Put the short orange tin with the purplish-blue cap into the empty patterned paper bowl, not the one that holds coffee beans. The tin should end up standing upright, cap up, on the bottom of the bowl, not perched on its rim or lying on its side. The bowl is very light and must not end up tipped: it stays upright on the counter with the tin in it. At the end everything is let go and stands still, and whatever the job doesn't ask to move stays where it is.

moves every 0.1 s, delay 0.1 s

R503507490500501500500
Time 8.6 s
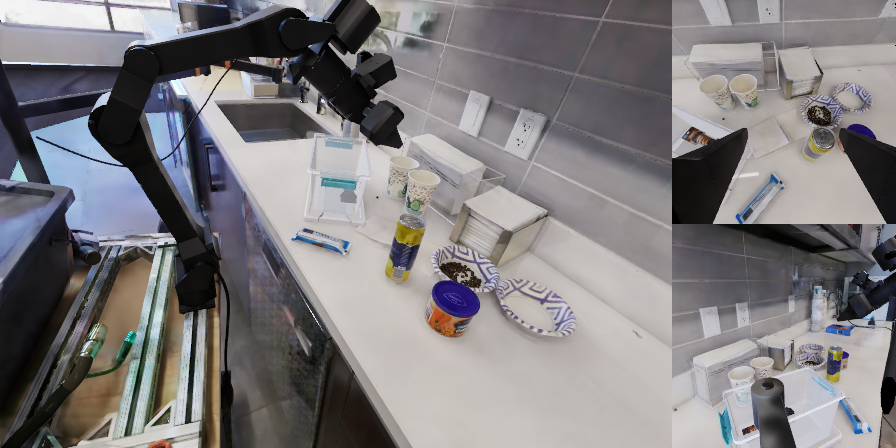C534 R529551399573562530538500407087

R506514481501502499500
R509524470501503499500
R512529463501504498500
R515534458501504498500
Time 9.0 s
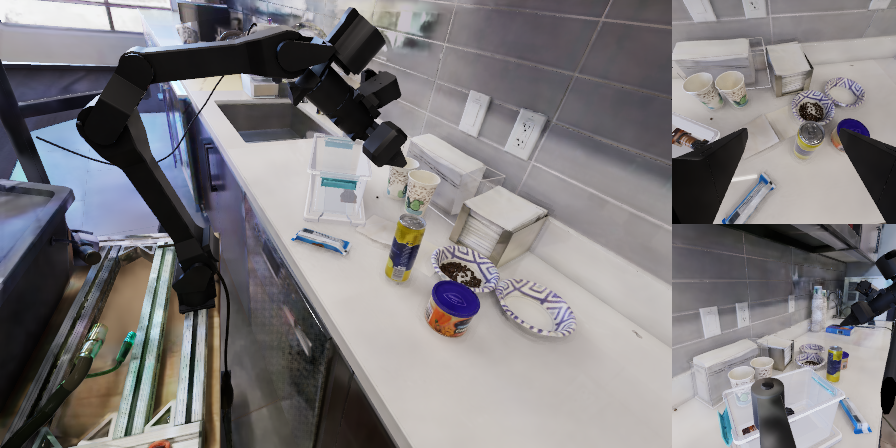C534 R531558390574561527534501406087

R516536457501504497500
R516538458500504497500
R517538460500504497500
R519540462501504497500
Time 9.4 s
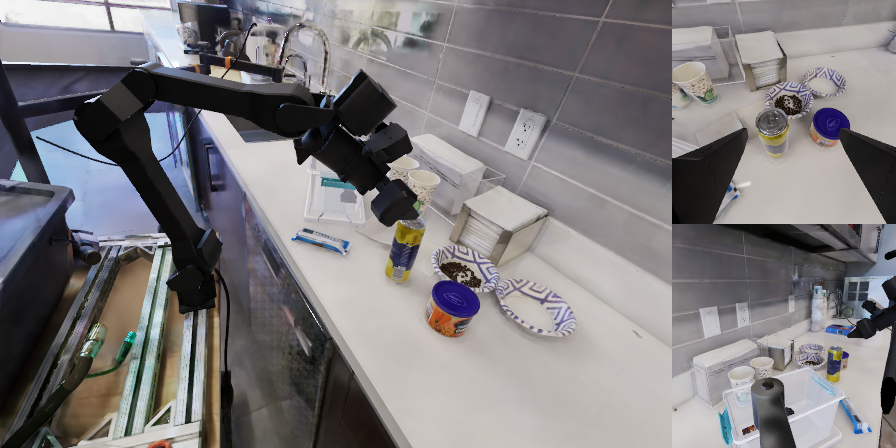C534 R538573373578558523528501404087

R521542464501504498500
R522543468500504497500
R523544471500503497500
R521541477501503497500
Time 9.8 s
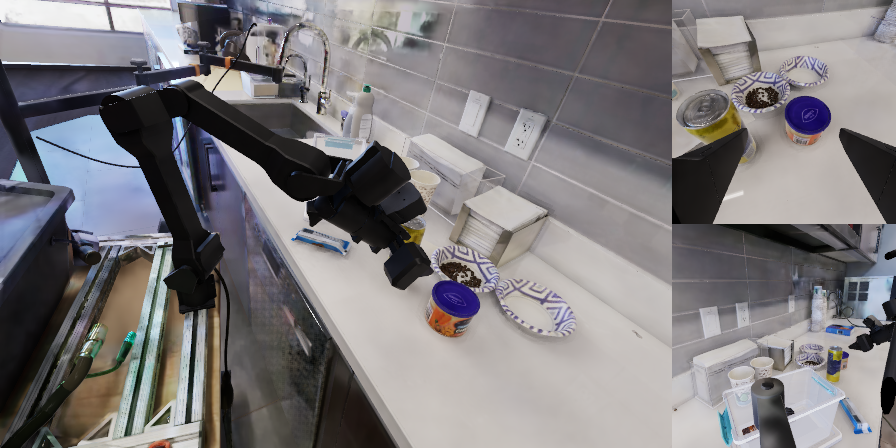C534 R547593358582555519522501402087

R519536482501502497500
R515527490
R511520494
R505510498
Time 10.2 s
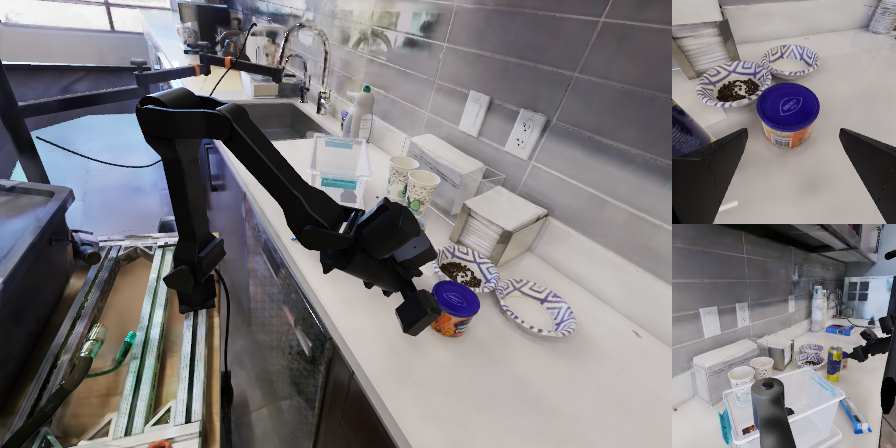C534 R553603353583552518520501402087

R502503499
hold
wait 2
R504506502500499499500
R507511504
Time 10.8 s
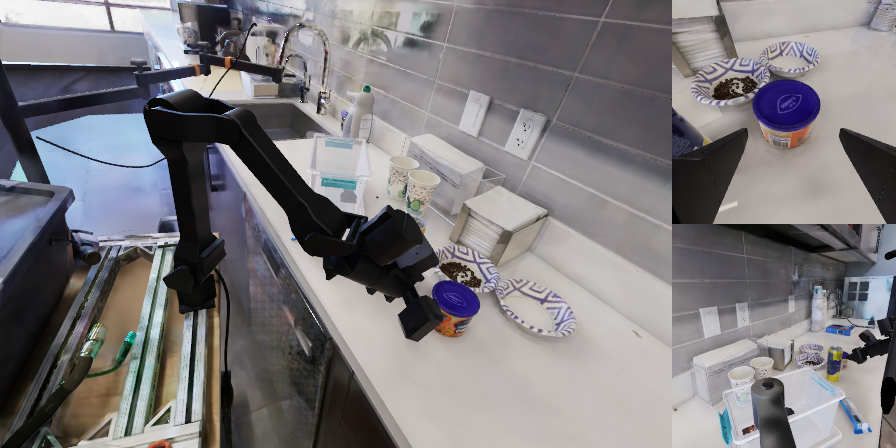C534 R554605353583552518520501402087

R511514505500497500500
R513515505500496500500
R514511505500497500500
R513508505500498500500
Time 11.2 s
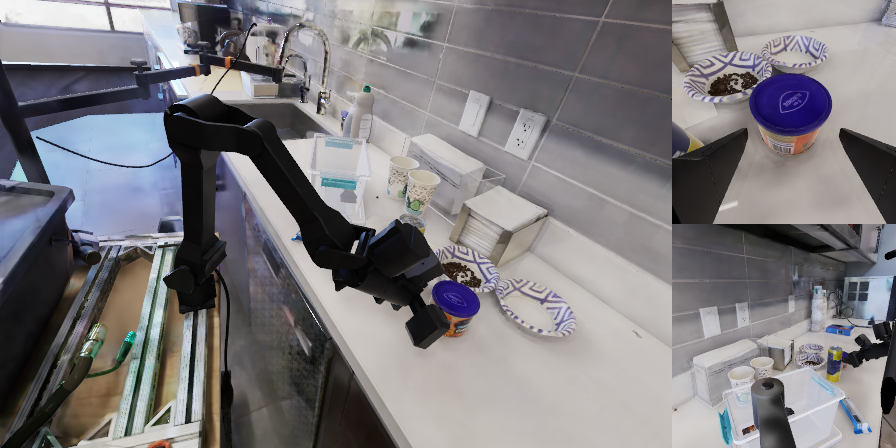C534 R559611354583552521524502403087

R511505504
R510504503
R507501502
R505500501
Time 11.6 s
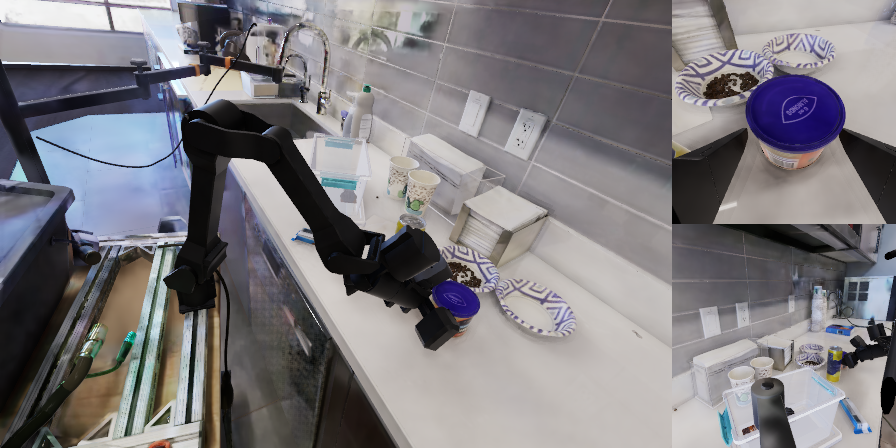C534 R563613356582552522525501403087

R503500501500500500474
R501500500500500500474
R500501500500500500484
R500500500500500500486
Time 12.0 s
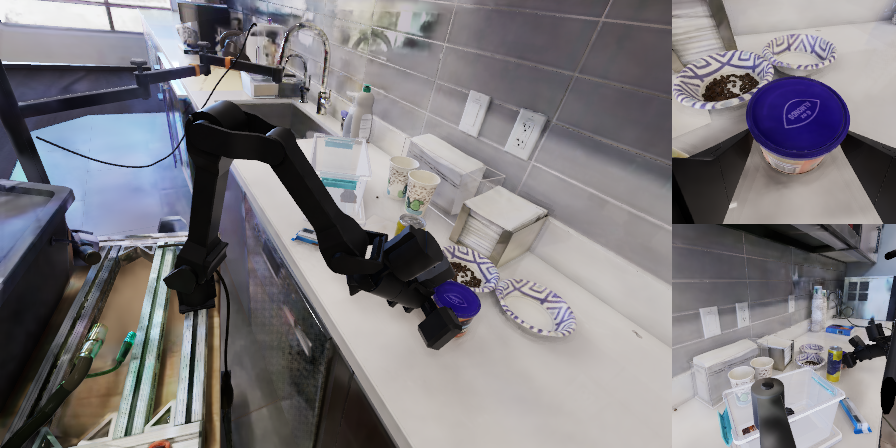C534 R564613356582552522525502403076

R500500501500500500486
R500501500500500500486
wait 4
R504493499
R508487497500501500490
R515478495500503499490
R520471495500504498490
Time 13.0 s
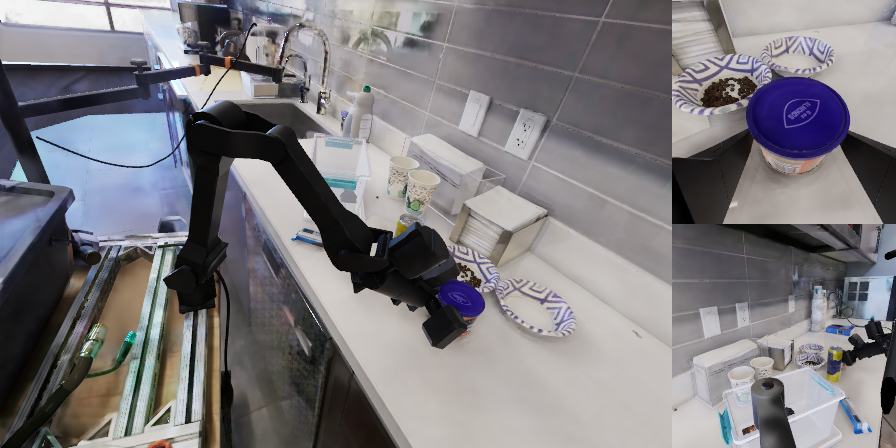C534 R566611355582553521524502403076

R531468498500505499490
R538469502500507499490
R546474508500508499490
R549481511500509499490
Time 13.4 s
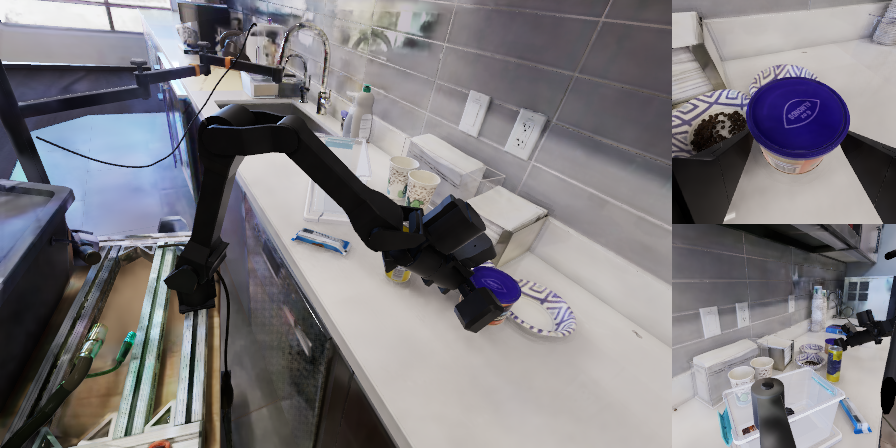C534 R579600355584552515516501401076

R549490514500509499490
R547496515500509499490
R540500513500507499490
R534501511500506499490
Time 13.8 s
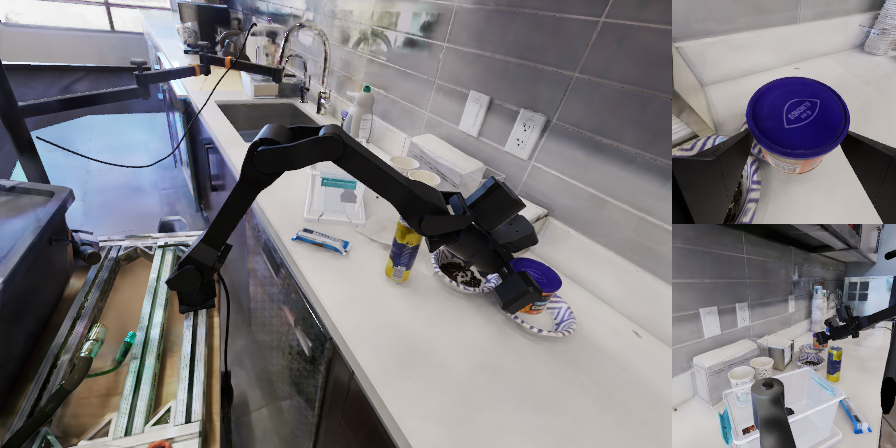C534 R598598361586552504505501400076

R525501508500504499490
R519501507500503500490
R510498504
R503497501
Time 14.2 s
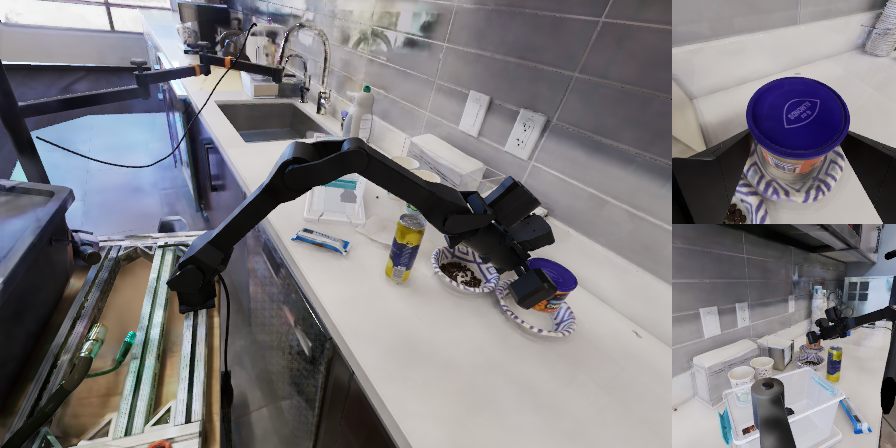C534 R607600365585552500500500400076

R500497499
R500498501
R501497500
R500498501
R500497500
hold
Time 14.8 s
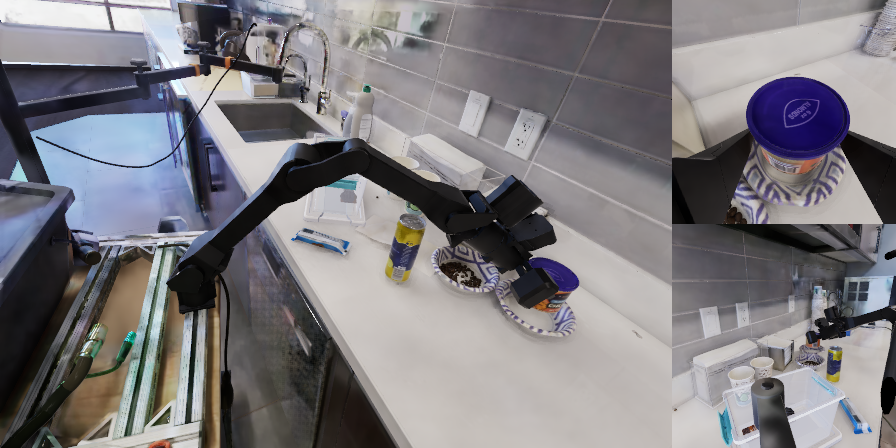C534 R607599364585552499499500400076

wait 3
R502504500
R504510499
R504515499
R503518498
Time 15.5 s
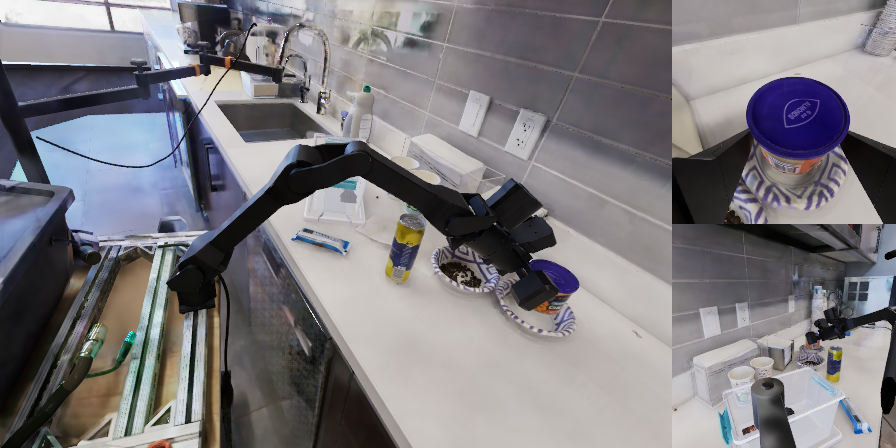C534 R608601364586552499499500400076

R502518499
R501517500
R500516500
R500513500
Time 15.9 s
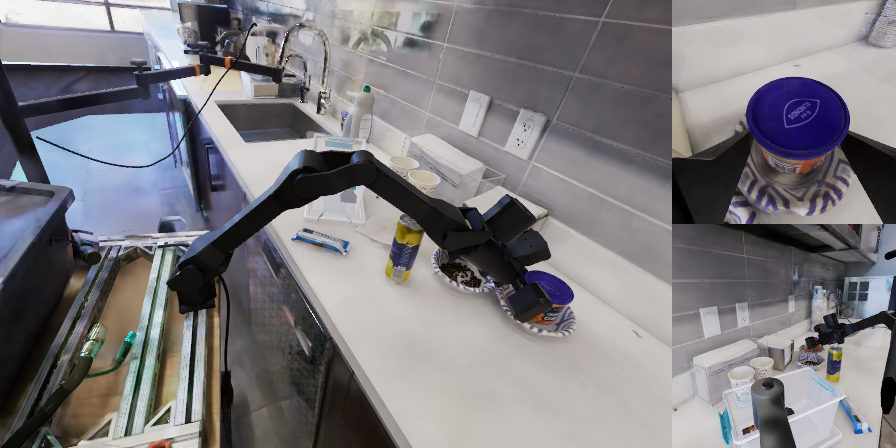C534 R609608364586552499499500400076

R500511500
R500509500
R500507500
R500506500
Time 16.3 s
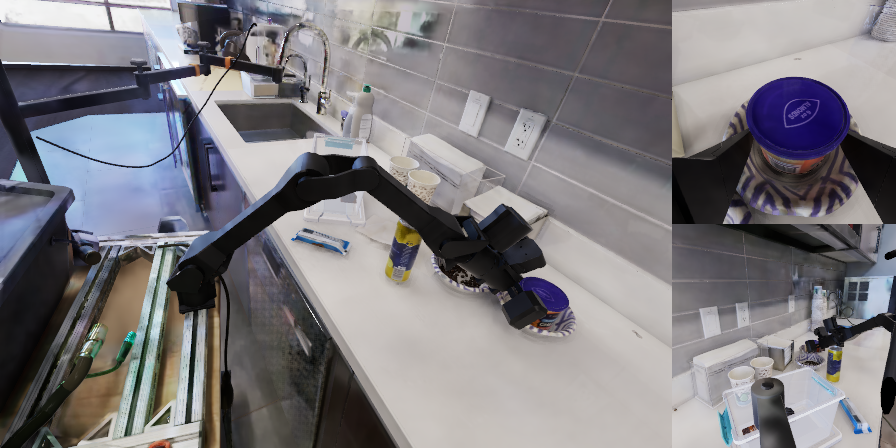C534 R609612364586552499499500400076

R500503500
hold
R499502500
hold
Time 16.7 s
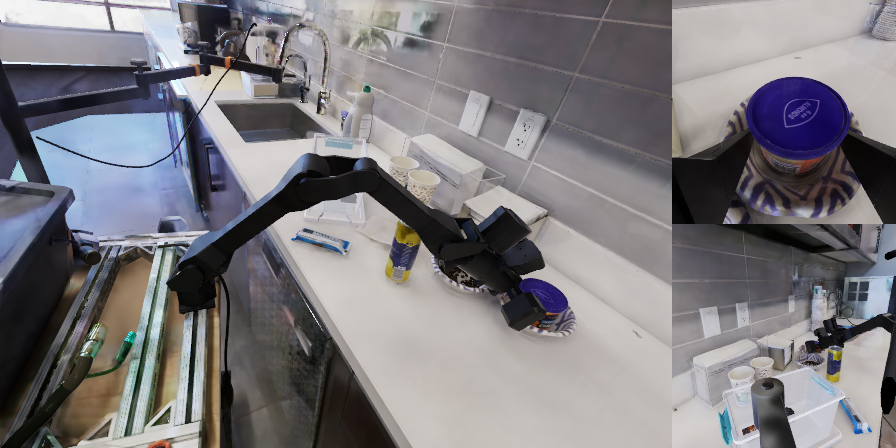C534 R609613364586551499499500400076

hold
R500502500
hold
R500501500500500499514
R500501500500500499512
R499501500500500500510
hold
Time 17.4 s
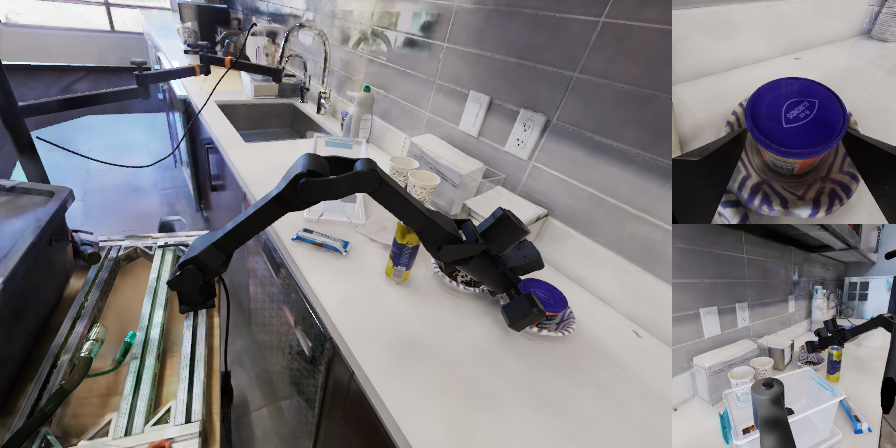C534 R609613364586551499499500400086

hold
hold
hold
R494496499
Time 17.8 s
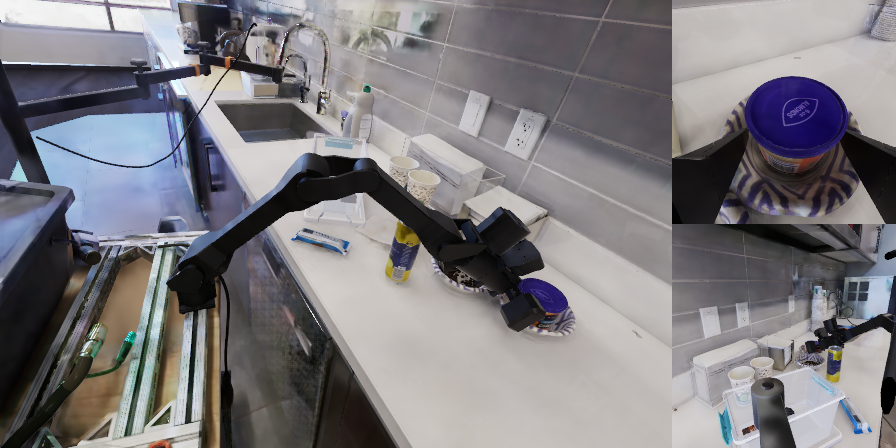C534 R609613364586551499499500400086

R488492498
R481484499
R477478500
R476472500
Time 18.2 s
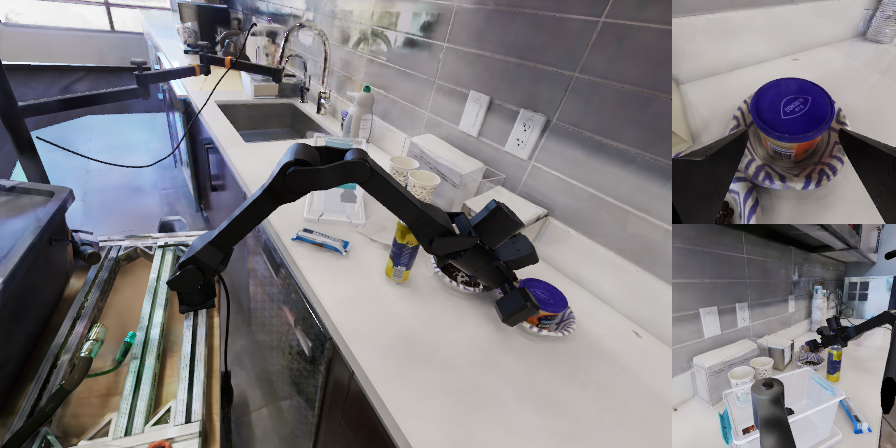C534 R603608363586551499498500400086

R476471500
R481476500
R486483501
R494492501
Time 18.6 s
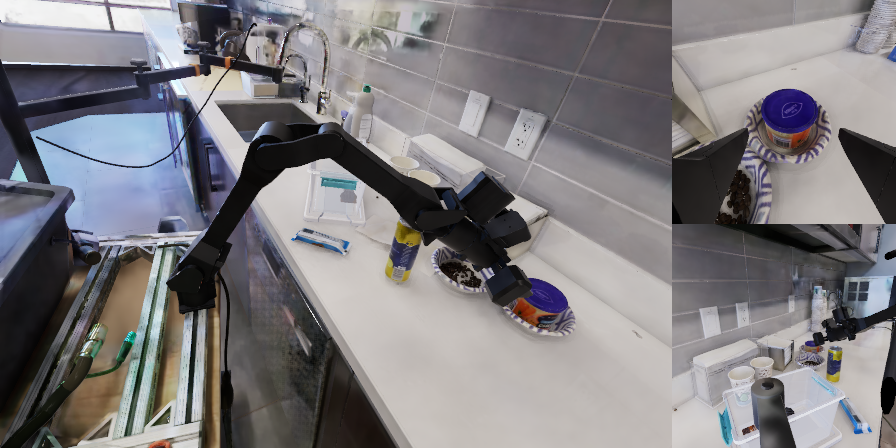C534 R595597363586550499498500400086

R498498500
hold
hold
hold
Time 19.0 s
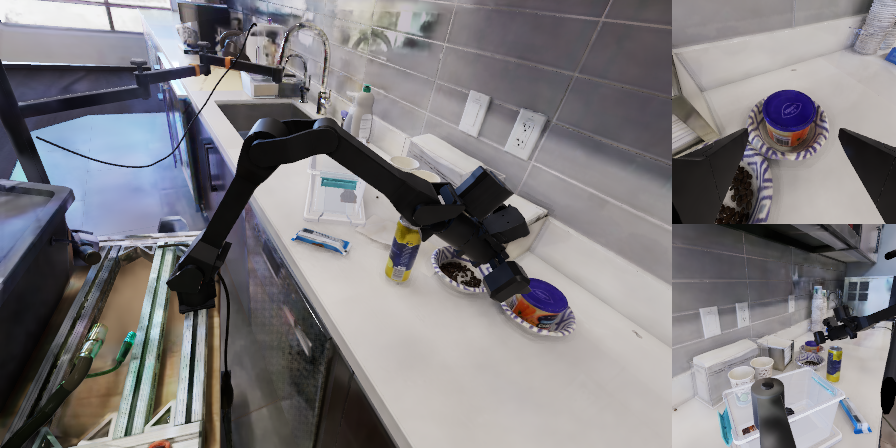C534 R594596363586551499498500400086

hold
hold
hold
hold
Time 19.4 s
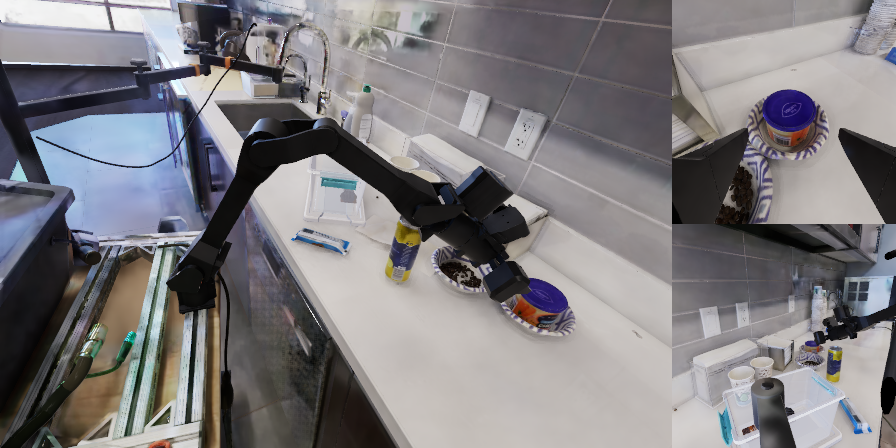C534 R594596363586551499499500400086

hold
hold
hold
hold
